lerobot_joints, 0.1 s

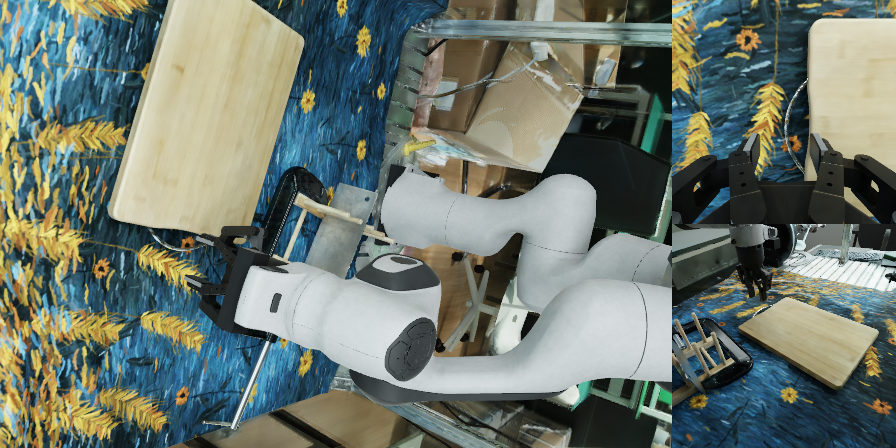R joints 6 25 4 -124 -4 149 -24, 557 94 65, 0 -1 -100, -14 -99 1, 45. Camera 1067 -76 634, -81 11 -58, -59 -20 78
{"j1.pos": 6.0, "j2.pos": 25.1, "j3.pos": 3.6, "j4.pos": -124.1, "j5.pos": -3.5, "j6.pos": 149.1, "j7.pos": -24.4, "grip.pos": 53}

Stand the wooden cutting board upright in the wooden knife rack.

{"j1.pos": 5.6, "j2.pos": 25.6, "j3.pos": 3.8, "j4.pos": -124.5, "j5.pos": -3.2, "j6.pos": 149.8, "j7.pos": -24.9, "grip.pos": 23}
